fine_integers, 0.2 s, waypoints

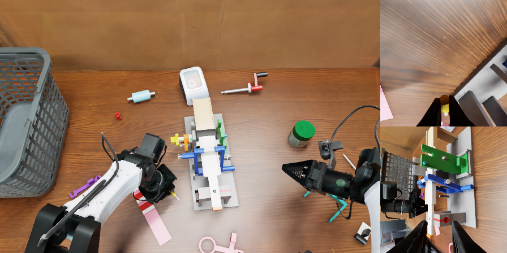R 249 -220 200, 47 75 -46, 3 -54 -84, 26. L 237 104 61, -3 -35 -94, 66 -71 24, 8. Camera 20 36 866, 48 0 -88, -2 -100 -1
24944,-21969,19997,-20791,2610,-5369,2634,23680,10365,6055,26344,9806,-2208,837

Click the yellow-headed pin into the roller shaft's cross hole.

24962,-21968,19993,-20781,2595,-5380,2676,25691,10804,8089,26340,6622,-294,0
